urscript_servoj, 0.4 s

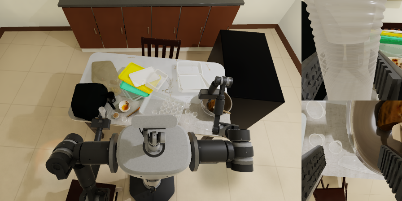R joints -69 75 101 -108 13 130 -5, 484 -433 199, 2 -1 -100, -3 -100 1, 56. L joints -52 -99 99 -111 7 -16 6, 425 394 134, 100 -7 -1, -7 -100 0, 42. Camera -179 15 1399, 49 -1 -87, -2 -100 0
servoj([-1.1997, 1.3070, 1.7612, -1.8916, 0.2203, 2.2761, -0.0945]) # right
rq_move(75) # right
servoj([-0.9004, -1.7233, 1.7334, -1.9390, 0.1251, -0.2730, 0.1031]) # left
rq_move(121) # left

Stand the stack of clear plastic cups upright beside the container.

rq_move(78) # right
servoj([-0.9162, -1.7226, 1.7229, -1.8608, 0.1121, -0.3343, 0.1071]) # left
rq_move(135) # left
